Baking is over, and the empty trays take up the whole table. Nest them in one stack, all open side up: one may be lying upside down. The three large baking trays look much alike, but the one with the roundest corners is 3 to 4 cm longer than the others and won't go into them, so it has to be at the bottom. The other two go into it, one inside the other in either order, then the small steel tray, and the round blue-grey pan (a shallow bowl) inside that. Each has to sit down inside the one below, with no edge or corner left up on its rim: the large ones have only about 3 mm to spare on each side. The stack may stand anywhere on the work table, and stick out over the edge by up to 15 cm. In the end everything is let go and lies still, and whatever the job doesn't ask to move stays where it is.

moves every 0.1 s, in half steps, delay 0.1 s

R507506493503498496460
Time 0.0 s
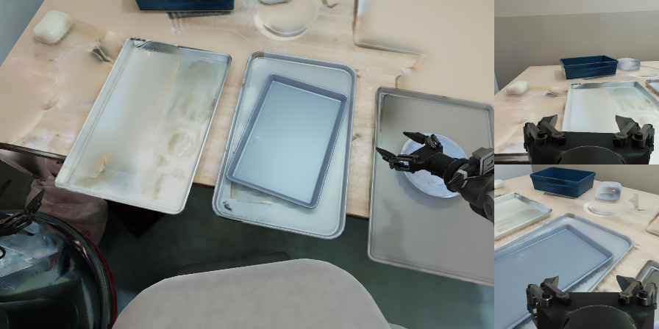C567 R594679345460556573588500548090e628640196 L371676317525525593596503473089e395690178

R517514489504494491460
R534534472506490483460e492468472
R551546461511486476469e485464462
R570564447511482468481
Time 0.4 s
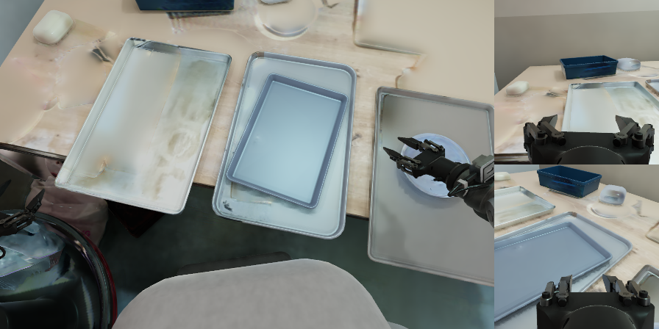C567 R599683341460555573582485555039e626637192 L371676317525525593596503473089e395690178

R578572440513480466491
R580574439513480466500
R580576437513482466500
R580572441516480464500
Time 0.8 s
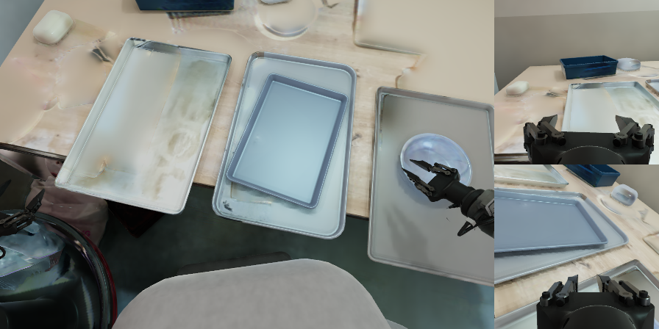C567 R613696330462556574563457565031e622634185 L371676317525525593596503473089e395690178

R580572441516480464500
R572562447512484470500
R565554454512486474500
R545536468508490481500
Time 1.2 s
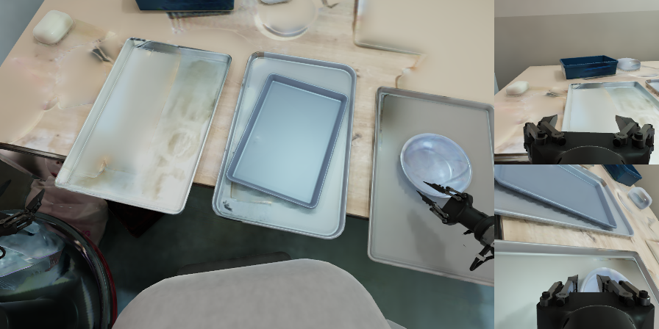C567 R626708319464557574540437567031e620636181 L371676317525525593596503473089e395690178

R533526478504496489500
R514510493503498495500e493518494
R507504497e495514495
hold
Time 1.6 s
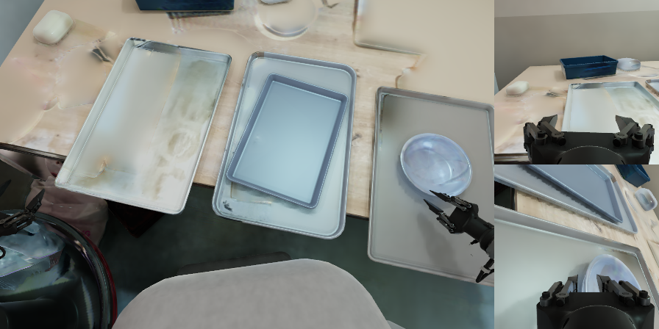C567 R629712316465557575535434566031e619638180 L371676317525525593596503473089e395690178

hold
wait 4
R502512509
R500522518
R501534535
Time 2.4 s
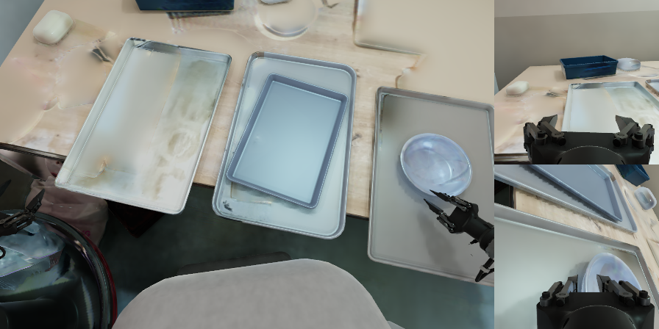C567 R630714318466557575535434566031e620640182 L371676317525525593596503473089e395690178

R501542545
R503544546e521532545
R503542544e519532545
R505528536
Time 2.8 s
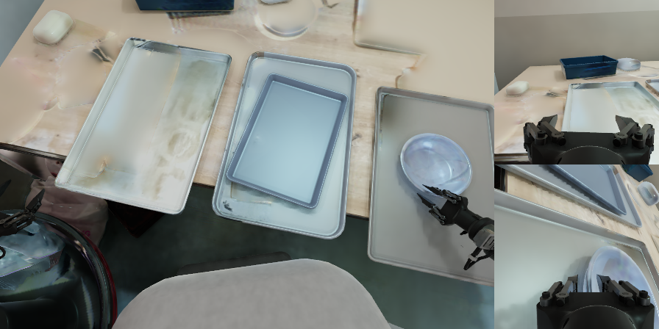C567 R631723325466557575536434566031e623644189 L371676317525525593596503473089e395690178

R501520525
R500508512502500500470
R499502506502500500470
R500500502500500500481
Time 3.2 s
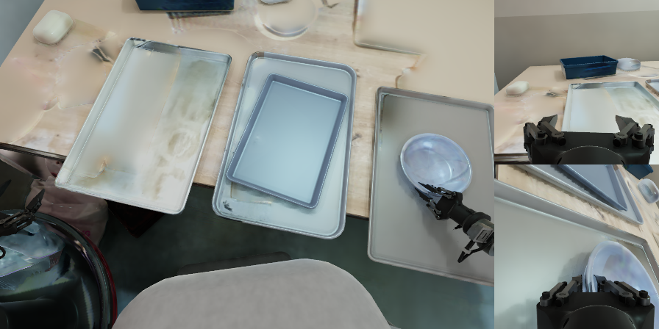C567 R632725329466556575536434566013e625646193 L371676317525525593596503473089e395690178

R498502500500500500488
R498502500500500500488
R498502500500500500488
R498498500
R498492498
R498468500
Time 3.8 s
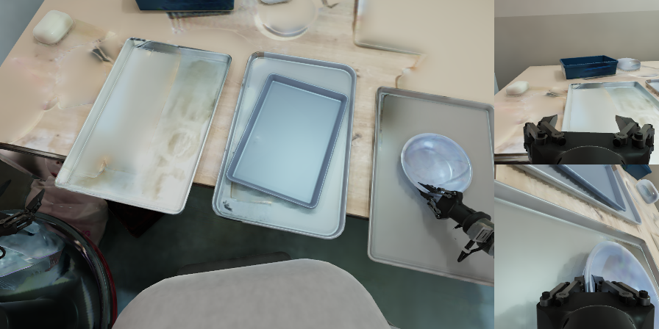C567 R632725329466557575536434566013e624646192 L371676317525525593596503473089e395690178

R500446502
R501424506
R501418504
R501436504
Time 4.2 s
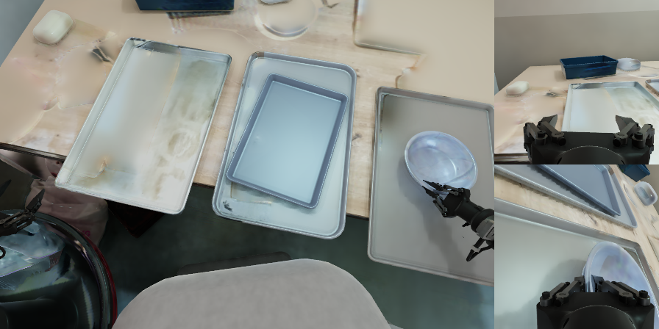C567 R632714328466557575536435567013e624644190 L371676317525525593596503473089e395690178

R499454504
R497476504
R499484504e498510500
R499492504e498510500
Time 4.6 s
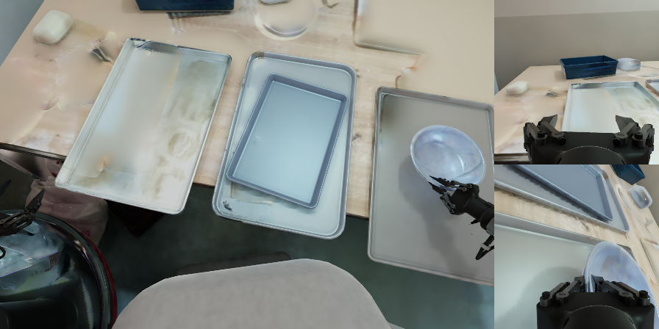C567 R632709328466558574536435567013e623643188 L371676317525525593596503473089e395690178

R499490506
R499492504
R499492504
R499494504
R499494504
R500496502
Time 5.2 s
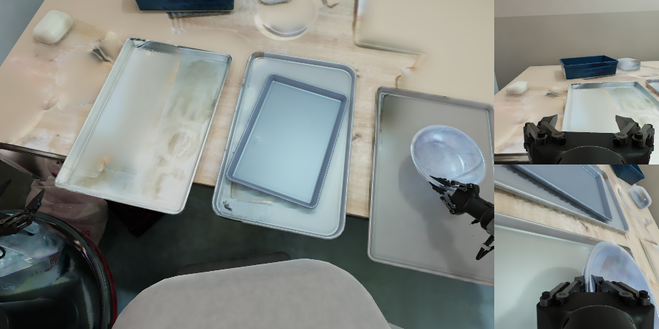C567 R632708328466557575536434566013e623643188 L371676317525525593596503473089e395690178

hold
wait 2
R491498502
R481500504
R455502509
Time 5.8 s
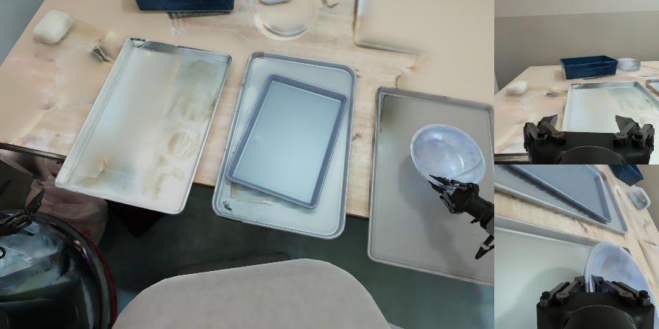C567 R630708329466556576536433565013e623644188 L371676317525525593596503473089e395690178

R434506511
R405506515
R390508518
R379506520
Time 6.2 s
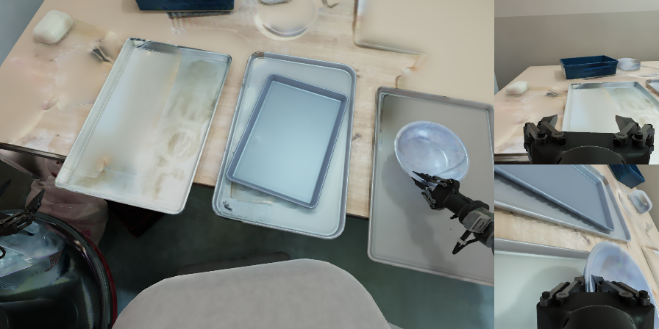C567 R614708333468556576536433565013e622644187 L371676317525525593596503473089e395690178

R378506520
R377506522
R375506521
R375506521
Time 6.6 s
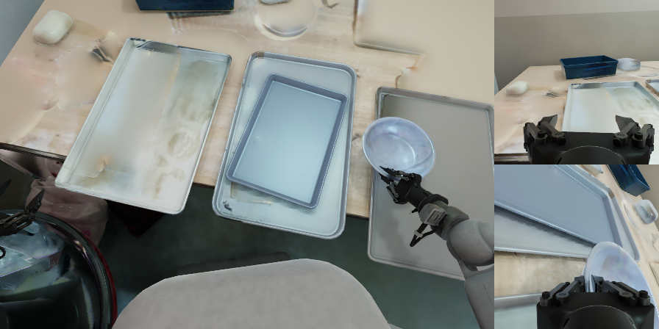C567 R592709338468556576537433565013e624645190 L371676317525525593596503473089e395690178

R373506521
R373506521498494502490
R373506521498494502490
R373504523
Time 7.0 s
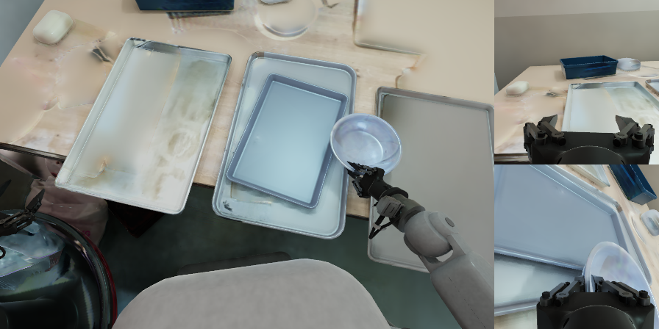C567 R570711343468557576538434565013e629645203 L371676317525525593596503473089e395690178

R369504520500494500490
R369504520500492500490
R370506518500492498490e523420697
R374506519499492496490e490354759
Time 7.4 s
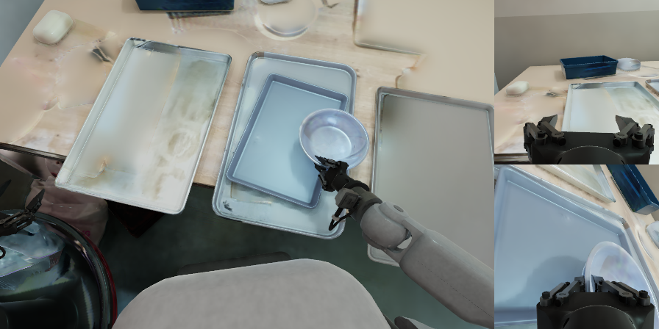C567 R546711348468555577540435564013e632637232 L371676317525525593596503473089e395690178

R372510515497490493490
R387522512500488492490
R393538503497488493490
R433552500497494495490
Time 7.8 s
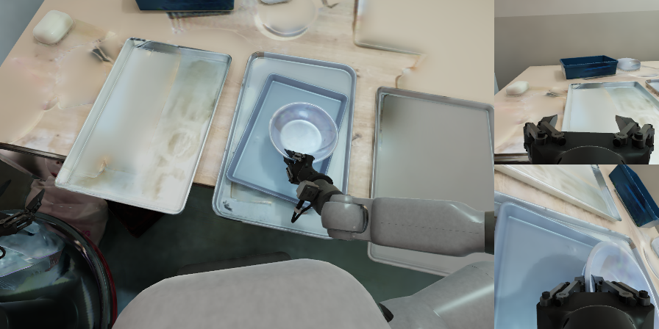C567 R526713352467556576538434565013e623618272 L371676317525525593596503473089e395690178

R453554501498494498490
R480552498
R495544497
R500528498
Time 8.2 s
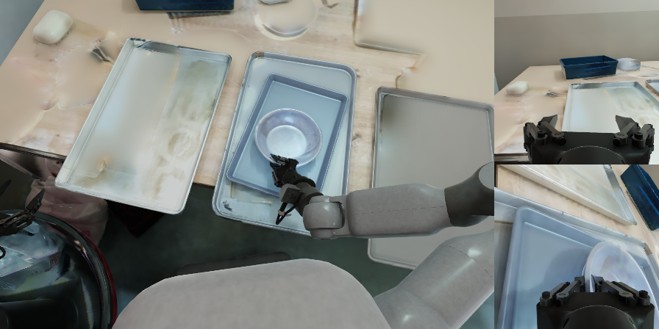C567 R520721352466556575537434566013e615620285 L371676317525525593596503473089e395690178

R502518500
R502510500
R502508498
R502508498
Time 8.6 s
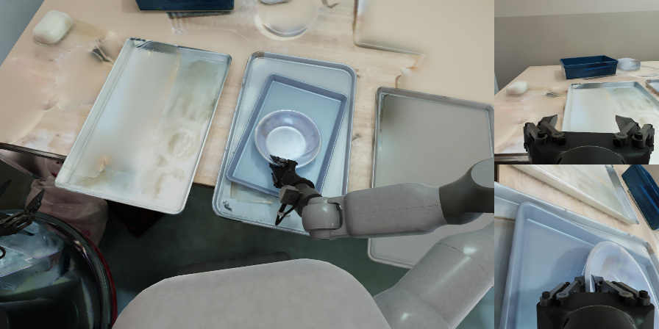C567 R520723353466556575536434566013e614621287 L371676317525525593596503473089e395690178

R502508498
R502508498
R502506498
R502506498
R500504498
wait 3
R500502500500500500518 L511504506498500500460
R500502500500500500518 L524508513496502499460
R501494496500500500515 L554514527492504498460
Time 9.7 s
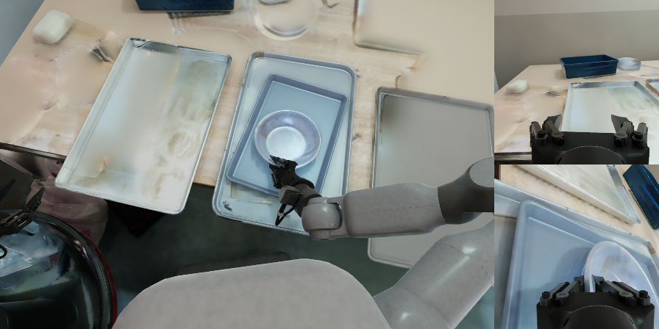C567 R520724352466557575536434566025e614621287 L373677318526526593596502473058e394690178

R499488494502500500505 L574520540489504496467e473480501
R494474480 L598524549487506495479e462474506
R492462470 L608534551484508497490
R497448465497504505496 L614530552485508495500
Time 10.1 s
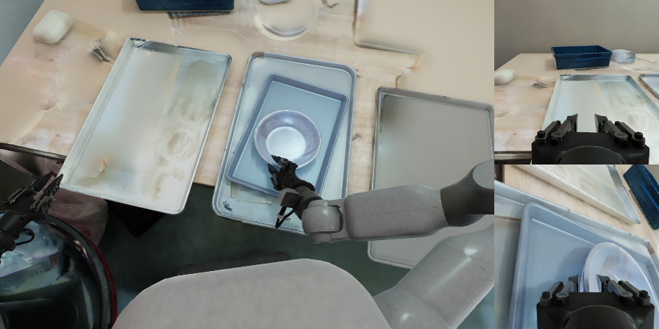C567 R519720348466557575535434566029e616620284 L390683328529534589596496471026e387685181

R507440467496510511500 L611526554485508495500e421440535
R532440484489526524500e548494424 L614532552484508497500e410426549
R555446499482540537500e559506400 L610538551482508496500
R578454520480552547500 L612536552482510496500
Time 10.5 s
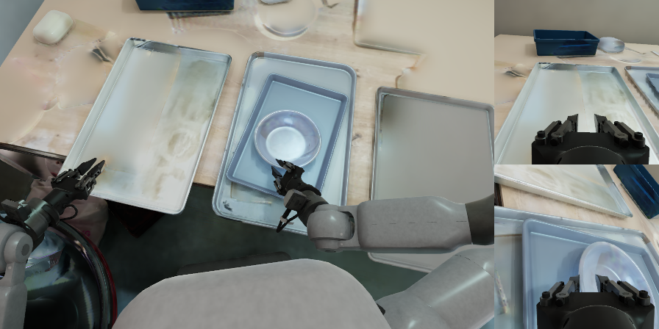C567 R525711344470560574556448565027e624621271 L412690340534543584594488468026e374676193

R592464529479560555500 L608532553484508497500e445458607
R599474537480564555500 L604534552484506497500e460466614
R604484540480566555500 L603534554484506497500
R603494537483566554500 L605532556484506497500
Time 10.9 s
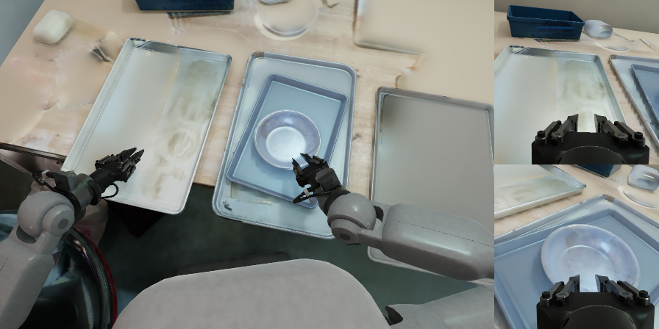C567 R544708348478564574592489537027e633628250 L434696351539551577592481466026e367671215

R603498537485568552500 L605530556485506495500e504490629
R603514534485566552500 L603532556485508495500
R603522534488566551500 L600532557484506497500
R590526527490556541500 L600532557484504497500e538494622
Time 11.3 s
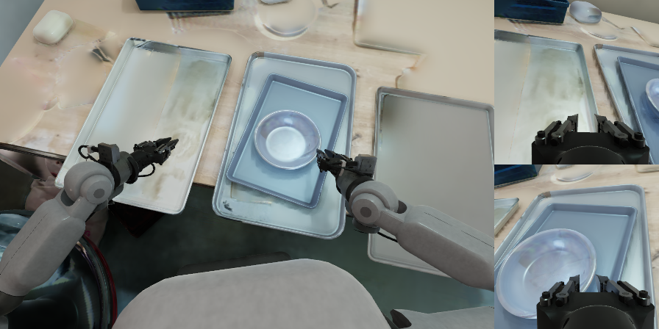C567 R564712355488567574595529489027e635633239 L457703362544558568590473465026e370671241

R571528523491546533500 L598532559484506497500
R544520515496528520500 L598534561484506497500
R527510510498514508500 L598534561484504497500
R509502504499506504500 L596534559484504497500
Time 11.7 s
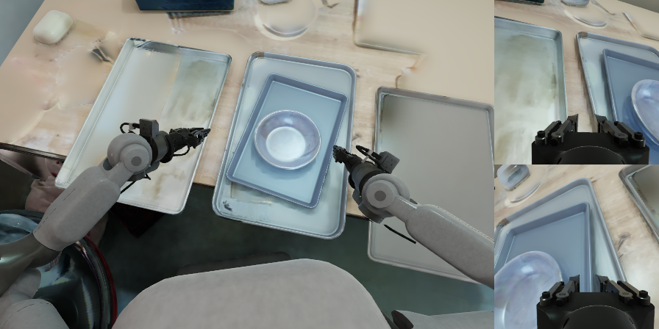C567 R574716357493569573584543467027e635635237 L479709373549563559587465465026e382671264

R504498503 L594536558482504496500e572478595
R502496502 L583534554484502497500
L573528554488502498500
L550522537490500498500e547472550
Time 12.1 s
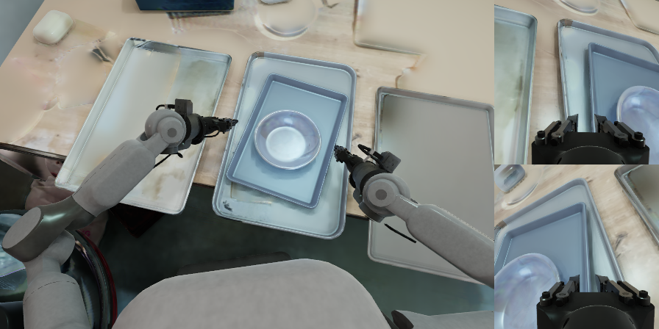C567 R574716357494569573584543466027e635635237 L498715383554568551584459466026e396668280

L527514526494500499500
L505508515
L499504504
L500502500e497490504
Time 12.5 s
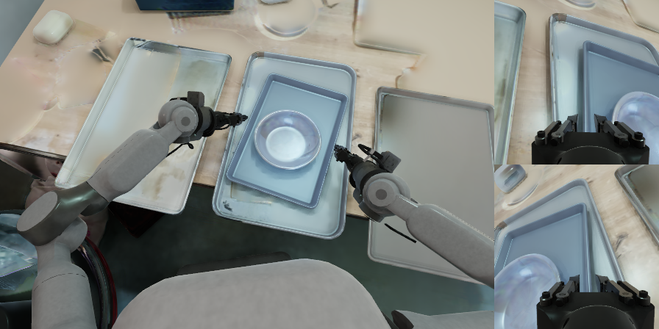C567 R574716358494568573584543466027e635635237 L502717386554568549584457467026e401665285

Le499490504
hold
hold
hold
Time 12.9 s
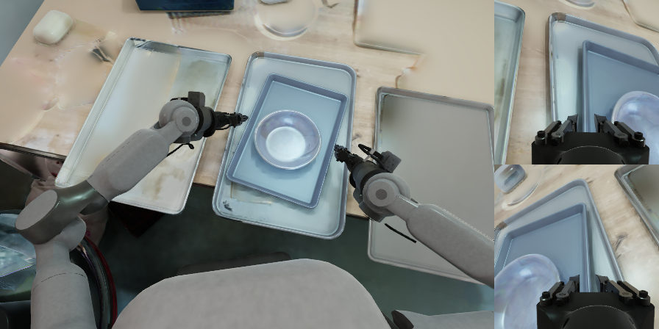C567 R574716358494568573584543466027e635635237 L502717386554569549584457467026e401664286

hold
hold
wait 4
R495516503 L504512501
R493530507 L510526500
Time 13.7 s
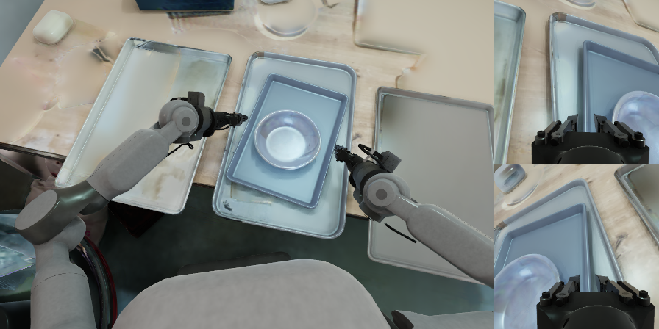C567 R574716358494568574583544466027e634633239 L502718387554568549584457467026e401664286

R488550510 L519544498e512490513
R483558513 L527554497e517486516
R486548507 L518542500
R489534502 L512526500
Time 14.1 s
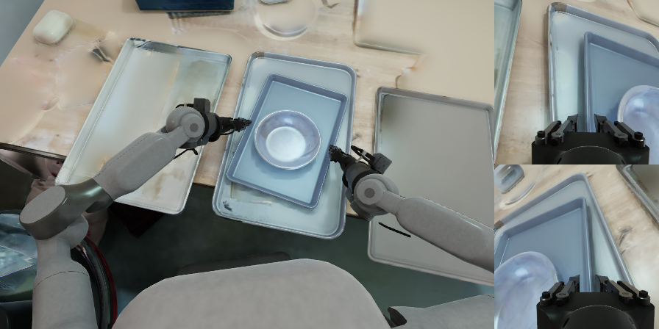C567 R572725361494568573583544466027e633628249 L506727387554569549584457467026e403663288

R496518501498498498474 L506512499500500502474
R498510498498498498474 L505506497500500502474e501486506
R500506498500500500485 L502502498500500500486e499486506
R498502500500500500490 L500504498500500502490
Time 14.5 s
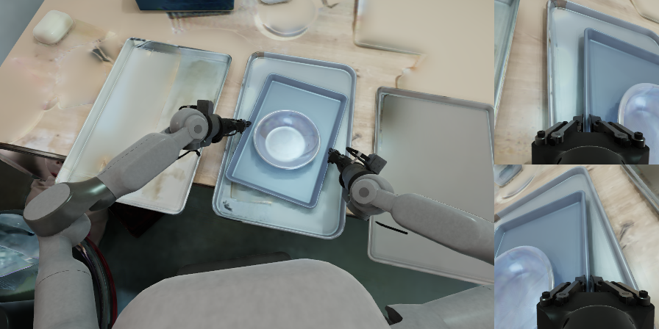C567 R571727361494568573584543467011e632626253 L507727387554569549584457467011e404662289

R498502500500500500490 L500504498500500500490
R498502500500500500490 L500504498500500500490
R498494500 L503494496
R496486499 L505486497
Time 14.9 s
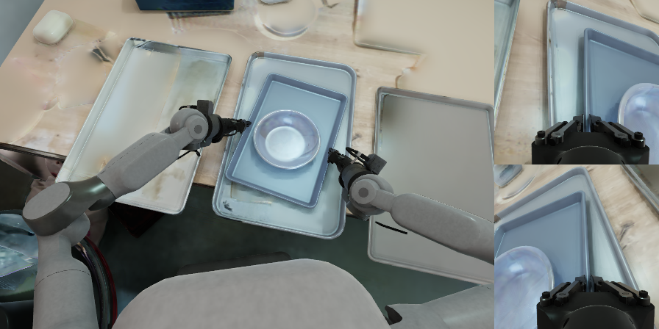C567 R571727361494568573584543467011e632626252 L507727387554569549584457467011e403661289

R496458499 L504456499e489462512
R495428503 L502428500e485444515
R496424509 L503422507
R498438512505500503490 L505436507
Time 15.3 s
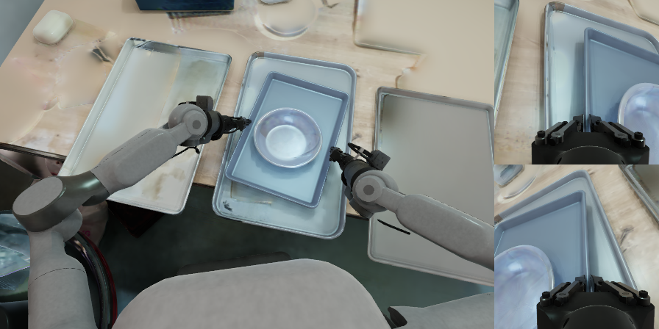C567 R571718360495569572584542466012e634629247 L507719386553570548585458468011e402656290

R496466507 L503466505
R496480507 L503480505e499478506
R497488505 L502488502e499482506
R497488505 L501488504
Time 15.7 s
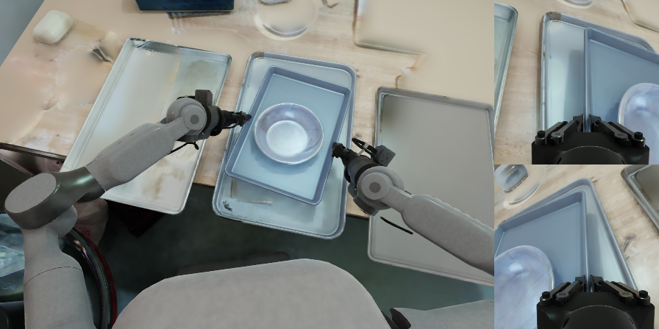C567 R571715360494569572584542466011e634631244 L507716386553570548585458468011e401652291

R497488505 L503488505
R497490505 L503488505
R497492504 L503490505
R495494503 L502494502
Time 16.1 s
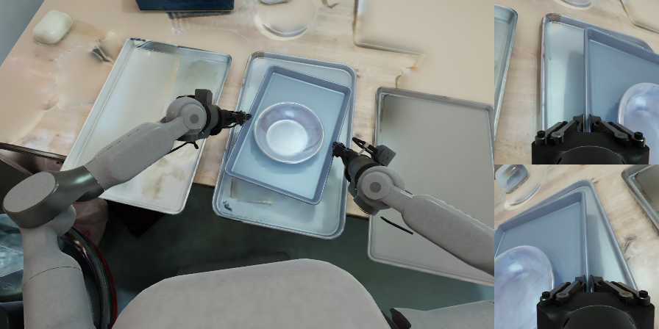C567 R571714361494569572584543466011e634631243 L507715386553569549585458467011e401652291

R498496502 L502496500
hold
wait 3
R487498501 L492498500
R477496501 L481496502
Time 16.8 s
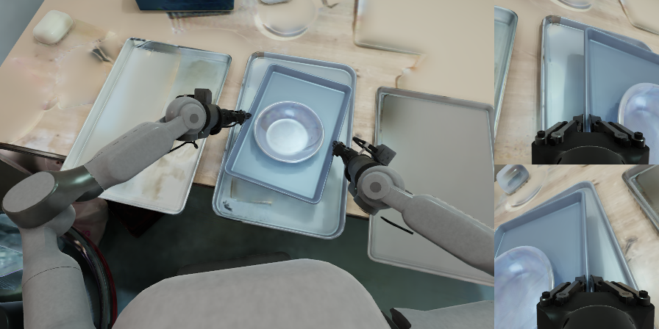C567 R571714361494568573584543466011e634629246 L506714387553569549585458468011e399650291

R450496506 L453496502e471470492
R429500508498496500490 L430496502500498502490e459464483
R402502510498492498490 L403498503
R389504514498492498490 L391502504500498502490
